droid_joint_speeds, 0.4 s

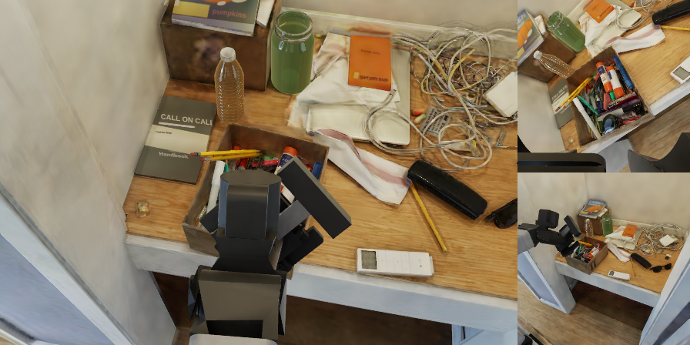R joints 10 93 85 -35 5 44, 431 92 231, 73 4 -68, -39 -80 -46, 64. Camera 165 6 816, 52 13 -84, 25 -97 0

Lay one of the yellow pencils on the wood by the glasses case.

[0.22, 0.54, 0.37, 0.16, 0.17, 1.14, 0.53]
